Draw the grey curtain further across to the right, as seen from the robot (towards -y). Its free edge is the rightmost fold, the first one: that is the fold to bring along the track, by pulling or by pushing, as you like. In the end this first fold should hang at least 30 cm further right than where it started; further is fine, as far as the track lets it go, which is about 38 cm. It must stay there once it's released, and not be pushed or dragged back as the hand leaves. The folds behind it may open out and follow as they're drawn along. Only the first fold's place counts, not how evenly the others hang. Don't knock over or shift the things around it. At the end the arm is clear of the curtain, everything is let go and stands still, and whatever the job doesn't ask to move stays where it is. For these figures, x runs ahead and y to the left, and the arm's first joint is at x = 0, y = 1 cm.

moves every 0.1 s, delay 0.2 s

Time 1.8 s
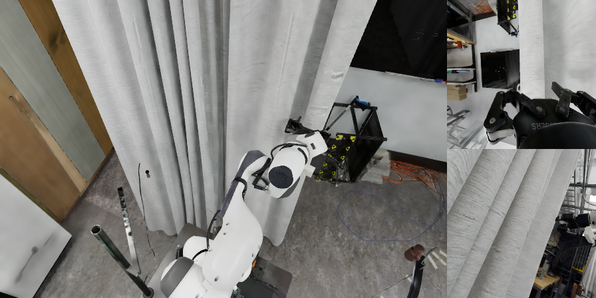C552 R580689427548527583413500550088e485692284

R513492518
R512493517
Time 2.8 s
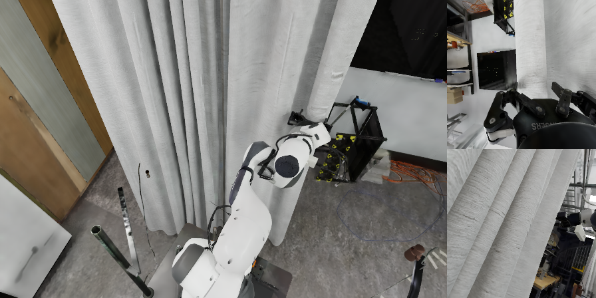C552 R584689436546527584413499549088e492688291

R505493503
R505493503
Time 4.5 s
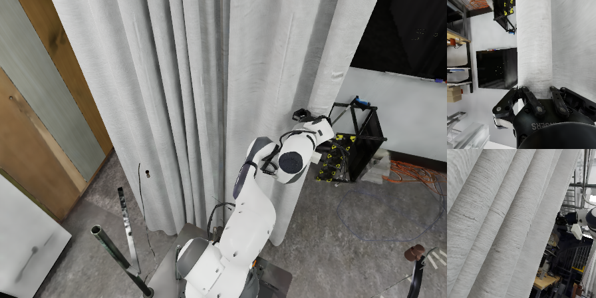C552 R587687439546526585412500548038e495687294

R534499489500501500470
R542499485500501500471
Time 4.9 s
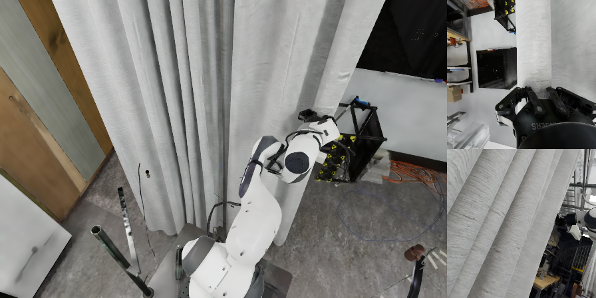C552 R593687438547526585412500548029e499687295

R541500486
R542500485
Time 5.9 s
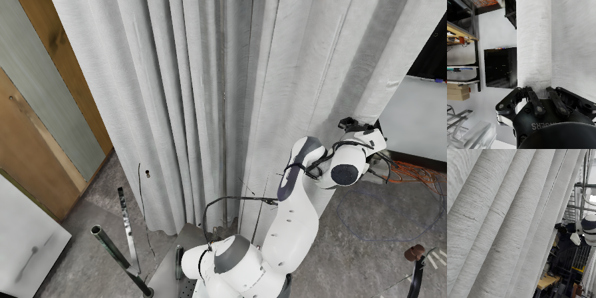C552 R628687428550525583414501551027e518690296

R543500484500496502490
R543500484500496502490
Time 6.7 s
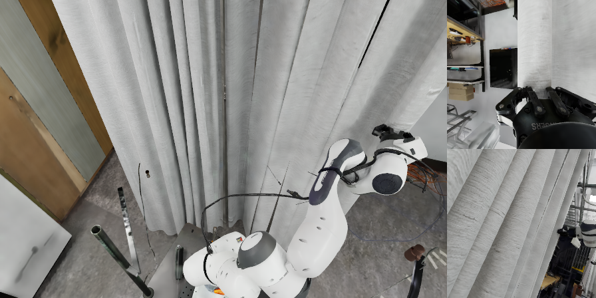C552 R655687419551526582414503552027e532696300

R523500492502495503490
R519500493502496503490
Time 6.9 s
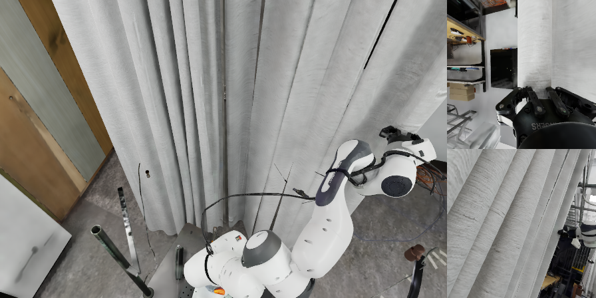C552 R660687418551526582414503552027e535697301

R515500494502496503490
R513500495502496503490
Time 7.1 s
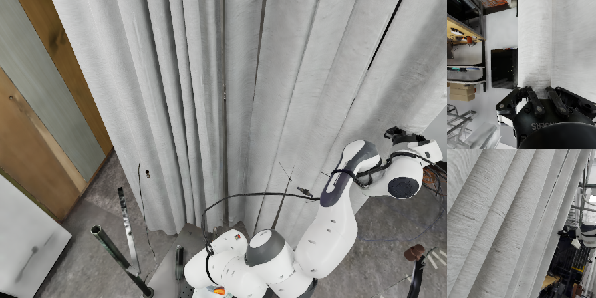C552 R663687417550526582414503551027e538698302

R512500495502496503490
R512500495502496503490
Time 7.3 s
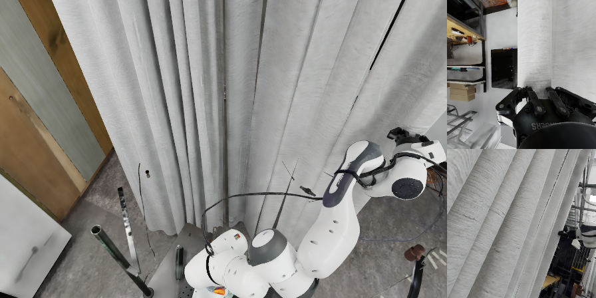C552 R665687416550526582414503551027e539699302

R512500494502496503490
R511500494502496503490
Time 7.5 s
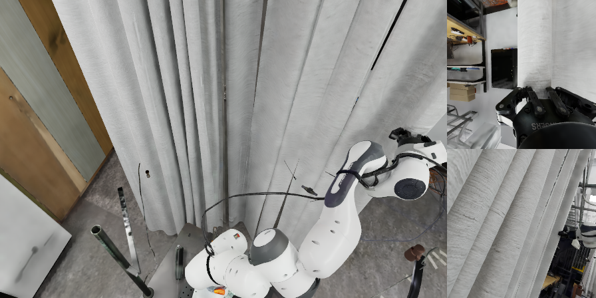C552 R667687416550526583414503551027e540700303

R508500495502496503490
R505500496502496503490
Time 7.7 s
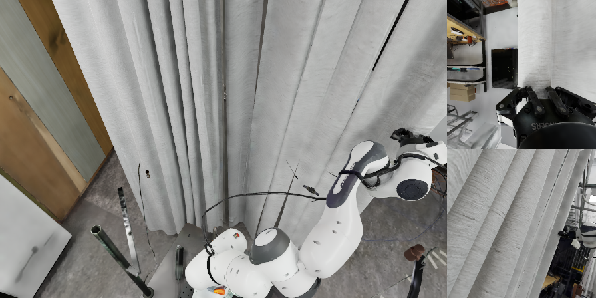C552 R668687415550526583414503551027e541700303

R503500497502496503490
R502500498501496503490
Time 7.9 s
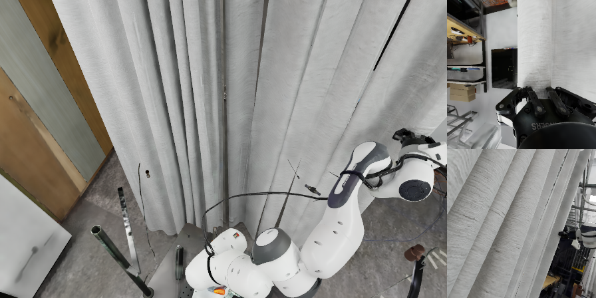C552 R669687415550526583414502551027e541701304

R502500498502497502490
R501500498502498502490
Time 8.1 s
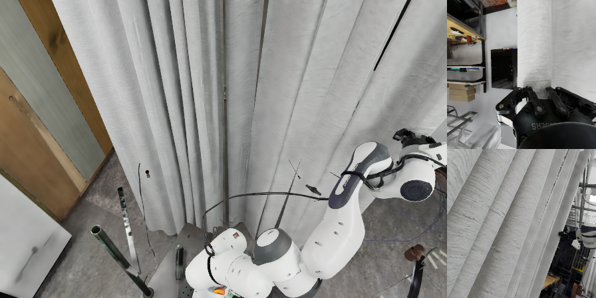C552 R670687415549526583414502550027e542701303

hold
R497500501
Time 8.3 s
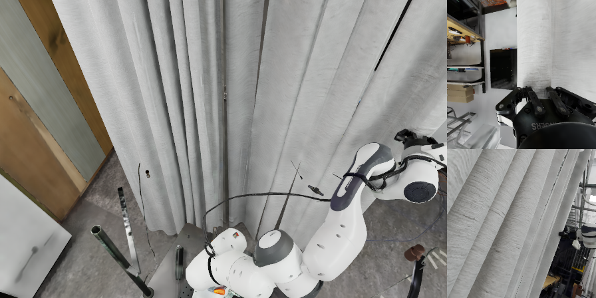C552 R670687414548526584413502549028e543702303

R496500503
R496500503
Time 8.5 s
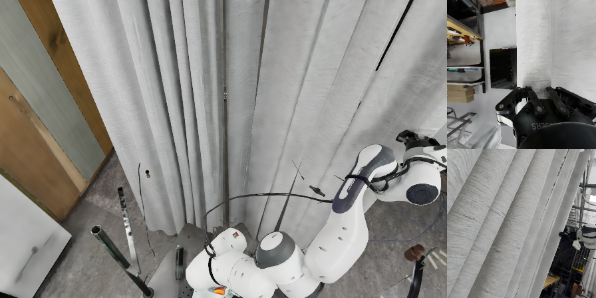C552 R671687414547526584413501549028e544703302

R496500503
R496500503
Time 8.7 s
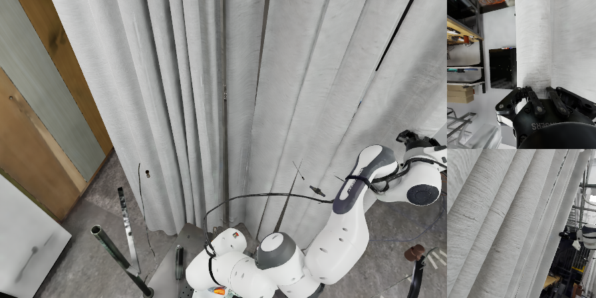C552 R671687414547525585413500549028e544704302

R496500503
R496501503
R496501503
R496501502
R498501500499500501540
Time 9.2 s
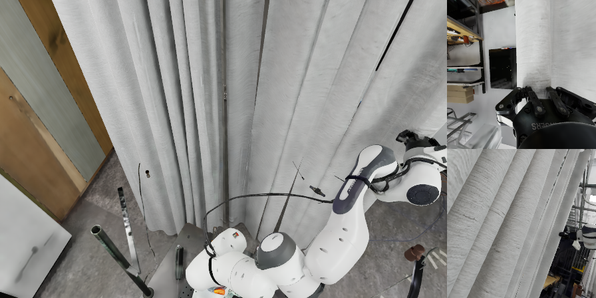C552 R671687414547525585412500548028e544704302

R500501498499500500540
R501501496499501500540
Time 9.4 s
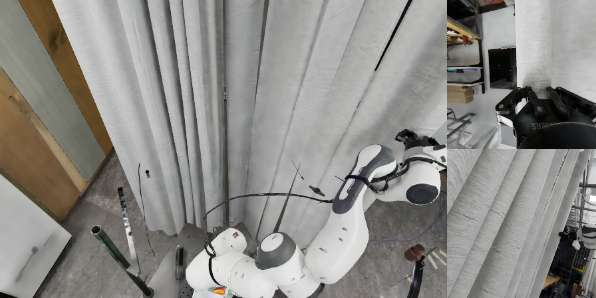C552 R670687414546525585412500548028e544704302

R504501492499501499540
R503503482499502498540
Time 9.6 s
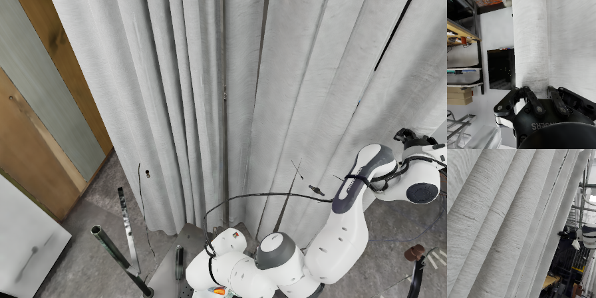C552 R669687415545526586412498547041e544704302

R501505474499502498532
R494506463498503498522
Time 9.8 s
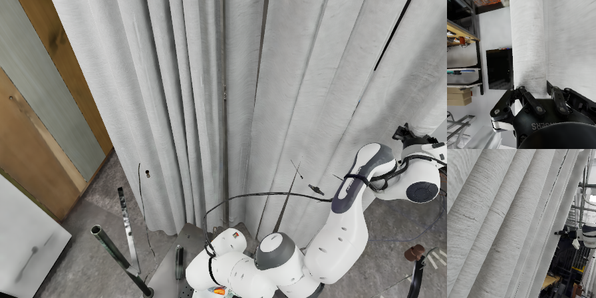C552 R668686416544526586411498546061e544703302

R488509455498502498513
R490511461498502498500
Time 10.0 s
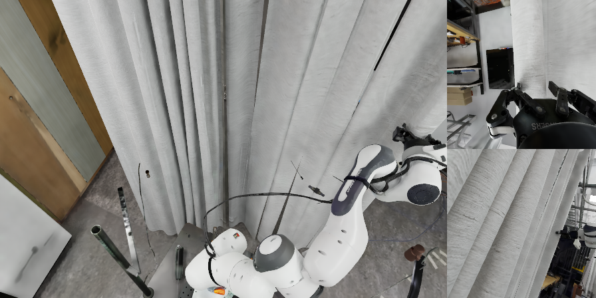C552 R667685413544525586412497547080e543703300

R489512462498502498500
R489514466498502497500
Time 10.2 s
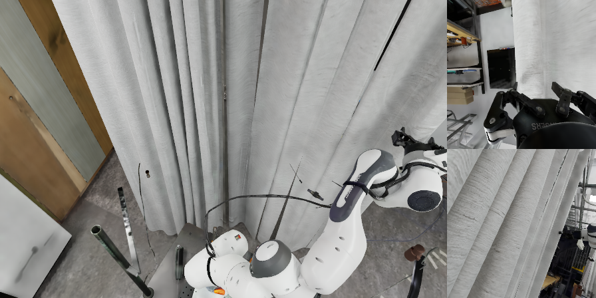C552 R665684407545525586412497547088e540703295

R489514469498501497500
R491515471498501497500
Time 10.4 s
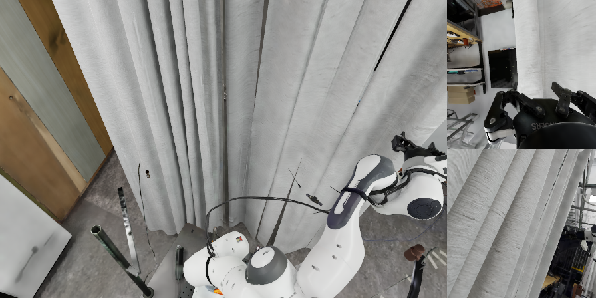C552 R662683402545525586412497547088e536703291

R495515478498501497500
R498516481498501497500
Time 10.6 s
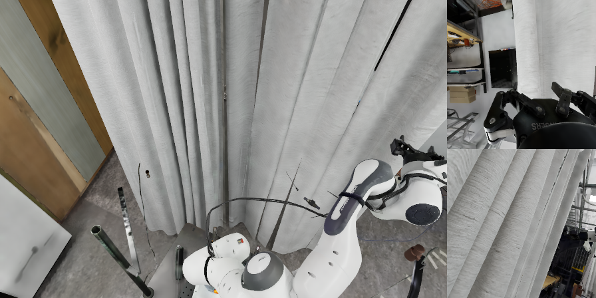C552 R660683398545525585412497548088e534703288

R499516484497501497500
R500516485497501497500
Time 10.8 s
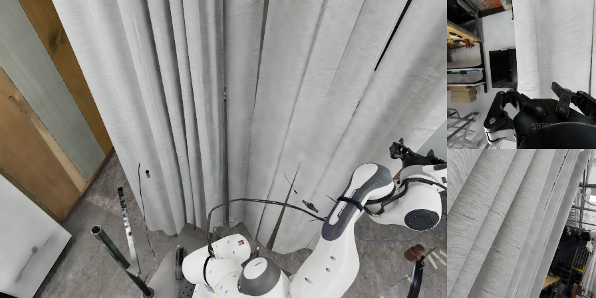C552 R658683395545525586412496548088e532703285

R501516485497501497500
R501515485497501497500
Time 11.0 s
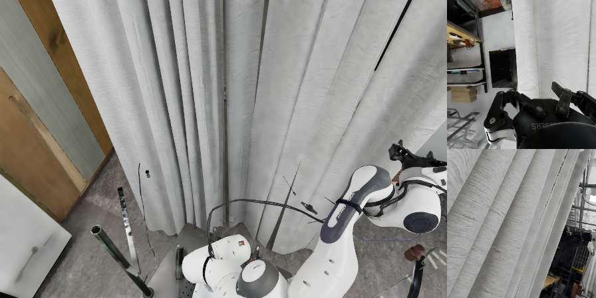C552 R657683393545525586412496548088e530703284

R502516485497501497500
R502516485497501496500
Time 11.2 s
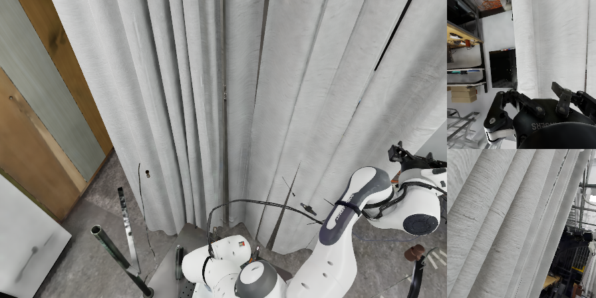C552 R656683392545525586412496548088e529703283

R503516487497501496500
R505516489497501497500
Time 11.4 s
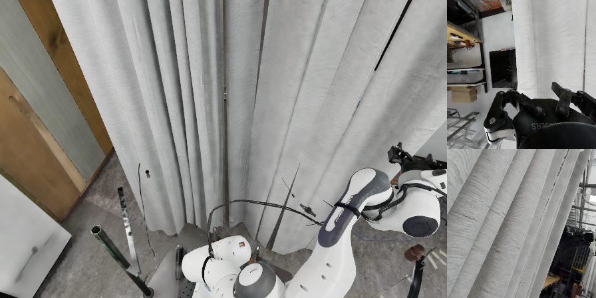C552 R655683391545525586412496548088e528703282

R506516492497501497500
R507516493497501497500
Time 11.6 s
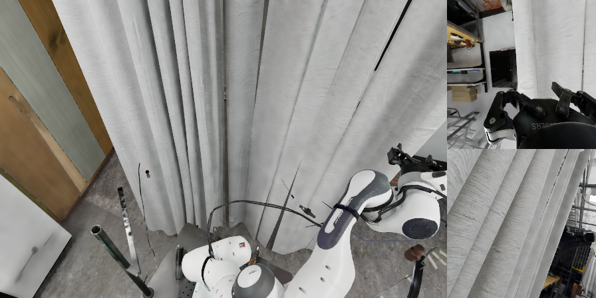C552 R655683390545525586412496547088e528704281

R507516494497501497500
R507516494497501497500
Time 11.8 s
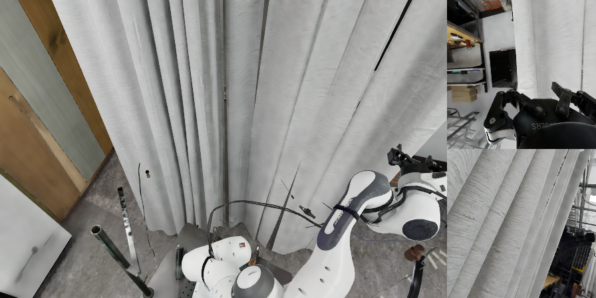C552 R654683389545525586412496547088e527704281

R508514494498502497500
R508511495499502498500
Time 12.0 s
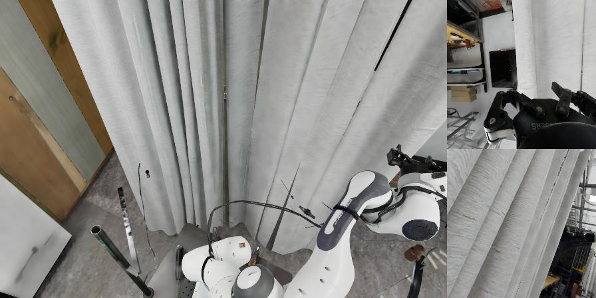C552 R654684389545526586412497547088e527704280

R506506497
R505501500
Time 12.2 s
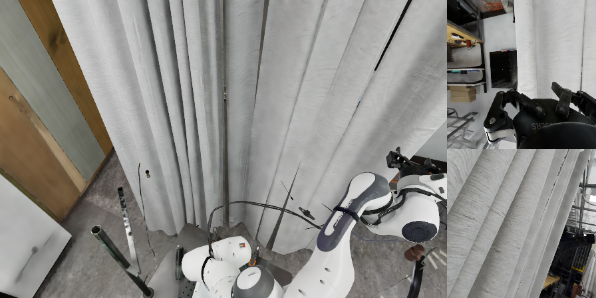C552 R655686388545526585412499547088e527704280

R503498501
R502498501
